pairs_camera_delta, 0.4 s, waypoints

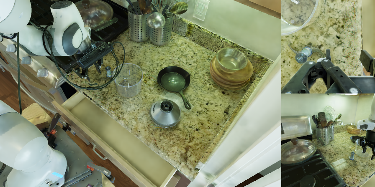R -208 -81 962, 13 60 79, -72 60 -34, 55. Camera 852, 0 -56 -83

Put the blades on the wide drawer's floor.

position x=+54 y=-68 z=+35 rotation rx=+3.4 ry=-4.4 rz=+7.1 grip=+1
